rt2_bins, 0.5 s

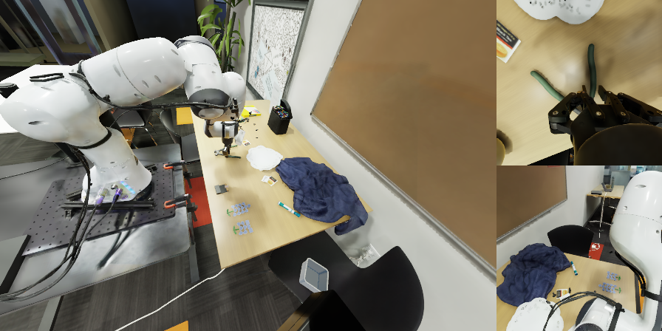R 476 247 19, -1 -1 -100, -54 -84 1, 36. Camera 250 -507 754, 33 61 -73, 92 -37 10

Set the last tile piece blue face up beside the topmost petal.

0 128 128 146 128 128 128 151
